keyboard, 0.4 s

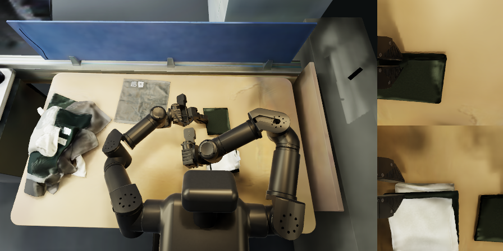R 79 1089 217, 28 96 2, 95 -28 10, 21. L 97 1163 475, 61 79 9, 78 -61 10, 9. Camera 1200, 0 93 36, 100 0 0

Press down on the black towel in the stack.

R> a3 f13 w3 i1 l3 x1 L> a47 s5 l1 x9
